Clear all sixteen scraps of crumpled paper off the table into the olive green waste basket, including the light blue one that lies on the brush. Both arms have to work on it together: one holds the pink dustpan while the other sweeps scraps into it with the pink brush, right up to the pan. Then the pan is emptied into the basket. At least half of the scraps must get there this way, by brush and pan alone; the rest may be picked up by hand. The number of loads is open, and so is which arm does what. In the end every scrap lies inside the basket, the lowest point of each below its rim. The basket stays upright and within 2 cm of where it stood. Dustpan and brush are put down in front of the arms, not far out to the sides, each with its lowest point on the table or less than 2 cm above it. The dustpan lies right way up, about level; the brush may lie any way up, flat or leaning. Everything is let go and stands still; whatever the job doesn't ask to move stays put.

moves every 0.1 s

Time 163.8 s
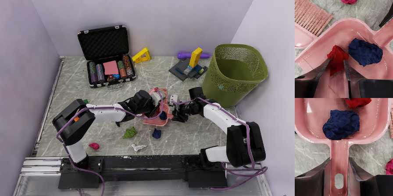C558 R539724355429569514520501598026 L518721367569556546556500417021

L511484504504501496490
L509486504503501496490
L505490503502501497490
L502496502
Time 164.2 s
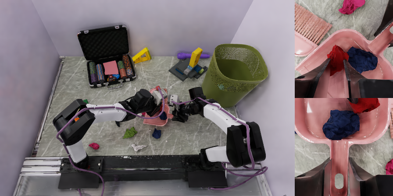C558 R539724355429569514520501598026 L521718368571552547555500416021

hold
hold
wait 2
L499500500500500501526
L499500500500500501526
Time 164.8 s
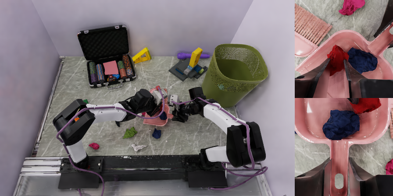C558 R539724355429569514520501598026 L521717368572552547555500416022

L499500500500500501524
hold
hold
hold
L498501499
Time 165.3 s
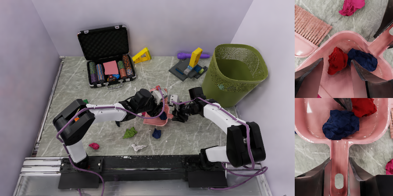C558 R539724355429569514520501598026 L521717368572551547555500416046

L489495493
L479488487
L466485483499501502500
L455484480498503503500
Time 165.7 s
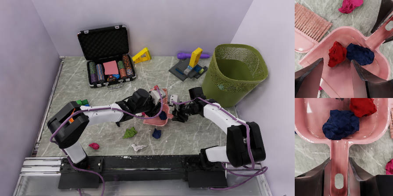C558 R539724355429569514520501598026 L518713365572551547554500416046

L455492481497504505500
L451507485494506510509
L449520485491509514509
L447526485490510516507
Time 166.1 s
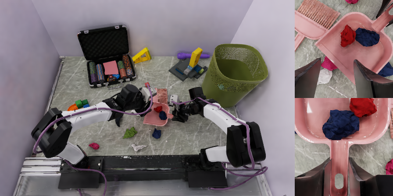C558 R539724355429569514520501598026 L505709365570556544552501415054

L445527484489512516507
L447523483490513516506
L450520482490514515505
L450517483491515515506
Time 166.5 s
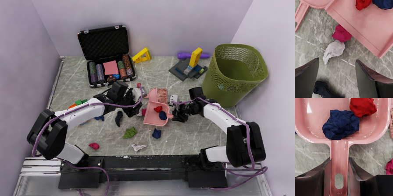C558 R539724355429569514520501598026 L489715365563570534546501411060

L452512485492515514506
L454508487493515513505
L453508487493515513507
L453511486492515513507
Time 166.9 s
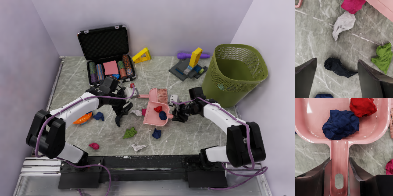C558 R539724355429569514520501598026 L477716365557578526539503408067

L453513485492515513505
L453516484491515514507
L453518483490515515506
L454517484490515514505
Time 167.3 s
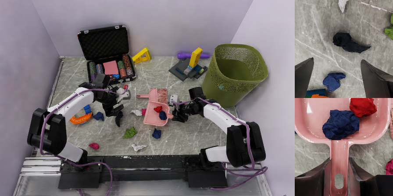C558 R539724355429569514520501598026 L461719365548586517528503404077

L452516485491514515506
L454515486492513515506
L458513486493511514505
L464512486493510512500
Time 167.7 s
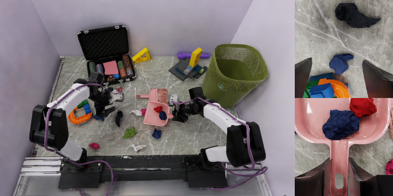C558 R539724355429569514520501598026 L451721365540591511519503402082

L473510487494508509500
L477509487494507508500
L480508488494506507500
L481508488494505507500
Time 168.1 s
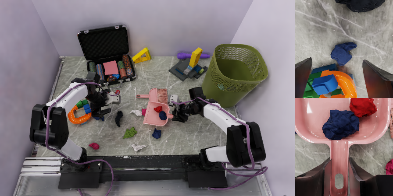C558 R539724355429569514520501598026 L444722365533594508513504401083

L482508489494504506500
L484508488494503506500
L484507489494503505500
L485507489494503505500
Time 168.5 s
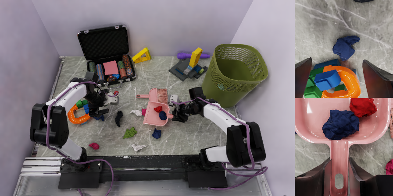C558 R539724355429569514520501598026 L441723365530595507510505401083

L486507488494502504500
L489506488494502504500
L492505488494501503500
L494505487494501502500
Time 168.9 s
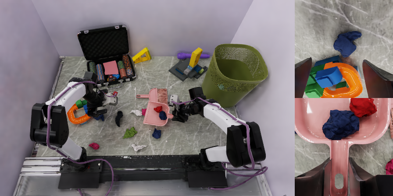C558 R539724355429569514520501598026 L439723366528596507508505400083

L495505487494500502500
L495505488494500502500
L495505488494500502500
L496505489494500501500
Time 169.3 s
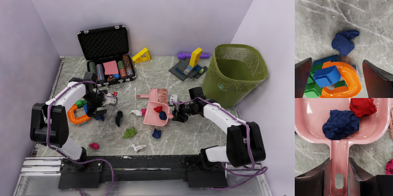C558 R539724355429569514520501598026 L438724364527596505508503400083

L497504491495500501500
L498503494497500500500
L499502497
L500501499
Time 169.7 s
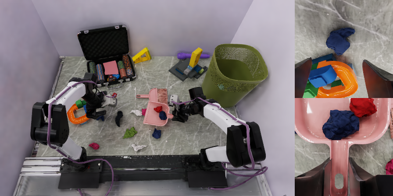C558 R539724355429569514520501598026 L437724363527596502508500400083

hold
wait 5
L501511500500500500505
L502521501501500500505
L502530501
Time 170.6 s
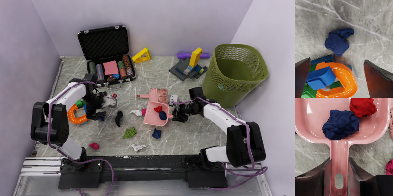C558 R539724355429569514520501598026 L437727362526596501508499400087

L502535502
L502530504
L502525505
L502520504
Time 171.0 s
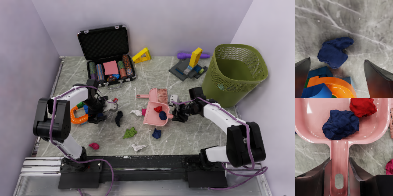C558 R539724355429569514520501598026 L437736361526596500508498400087

L501518503502500500500
L501513502501500500460
L501508502501500500460
L501504502501500500460
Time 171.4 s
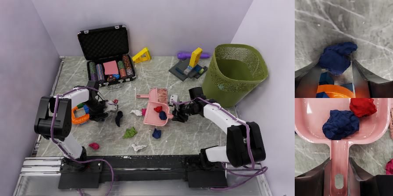C558 R539724355429569514520501598026 L437739362526596501508498400049

L501503501501500500460
L501503499500500500460
L501503499500500500461
L501503499500500500461
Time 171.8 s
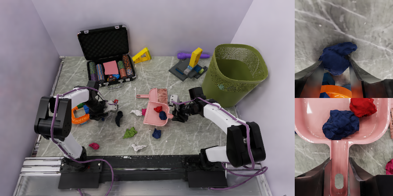C558 R539724355429569514520501598026 L437739362527596502508499400040

L501502499500500500461
L500502499
hold
L500485499
L500469499
L500452499
